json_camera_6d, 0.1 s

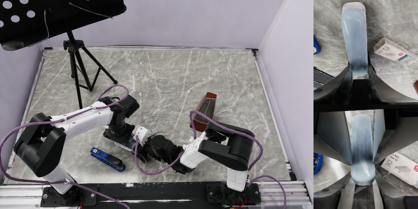R -88 181 983, -82 -15 55, 46 -75 48, 29. L -109 152 956, 1 52 85, 44 -77 47, 26. Camera 952, 2 -53 -85
{"right": {"position": [-0.088, 0.181, 0.983], "rotation": [-0.339, -0.644, -0.686, 0.457, -0.750, 0.478], "gripper": 0.029}, "left": {"position": [-0.109, 0.152, 0.956], "rotation": [-0.899, -0.368, 0.237, 0.438, -0.769, 0.466], "gripper": 0.026}}

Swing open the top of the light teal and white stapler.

{"right": {"position": [-0.088, 0.183, 0.983], "rotation": [-0.341, -0.643, -0.686, 0.445, -0.753, 0.485], "gripper": 0.015}, "left": {"position": [-0.125, 0.144, 0.947], "rotation": [-0.900, -0.380, 0.213, 0.435, -0.763, 0.479], "gripper": 0.022}}
